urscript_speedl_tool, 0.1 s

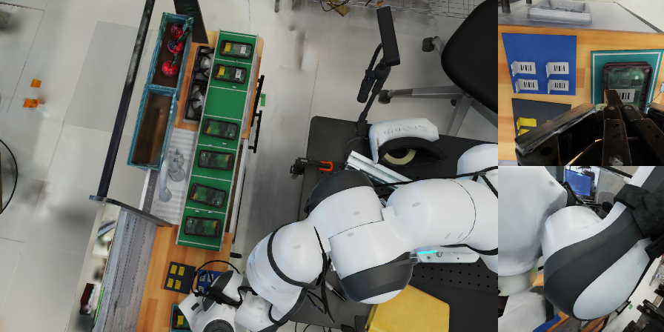R -135 1224 -134, -20 98 2, -8 1 -100, 1. Camera 1291, 0 97 25, 100 0 0

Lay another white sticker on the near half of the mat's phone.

speedl(in_tool([0.006, 0.004, 0.045, -0.03, 0.00, 0.01]), a=5)
rq_move(255)
